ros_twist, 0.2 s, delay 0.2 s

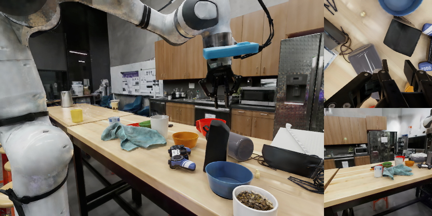R 397 -357 216, 4 -8 -100, -44 89 -9, 31. Camera -168 -470 295, 84 51 -15, 52 -86 -4

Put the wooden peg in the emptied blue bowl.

twist: {linear: {x: -0.041, y: -0.148, z: -0.164}, angular: {x: 0.09, y: 0.03, z: -0.37}}
gripper: {position: 0.031}
